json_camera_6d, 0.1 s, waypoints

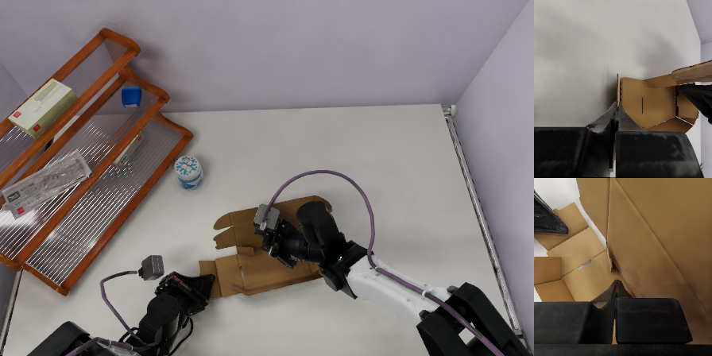R -5 155 883, -80 -1 60, 33 -85 41, 0. L -134 226 893, 26 -59 77, 67 -46 -58, 1. Camera 918, 1 -46 -89
{"right": {"position": [-0.005, 0.155, 0.883], "rotation": [-0.506, -0.528, -0.682, 0.326, -0.849, 0.415], "gripper": 0.000}, "left": {"position": [-0.134, 0.226, 0.893], "rotation": [-0.694, -0.666, -0.274, 0.672, -0.461, -0.580], "gripper": 0.001}}

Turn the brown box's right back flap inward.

{"right": {"position": [-0.005, 0.161, 0.891], "rotation": [-0.507, -0.541, -0.672, 0.355, -0.841, 0.409], "gripper": 0.000}, "left": {"position": [-0.136, 0.226, 0.894], "rotation": [-0.692, -0.667, -0.276, 0.674, -0.460, -0.578], "gripper": 0.000}}
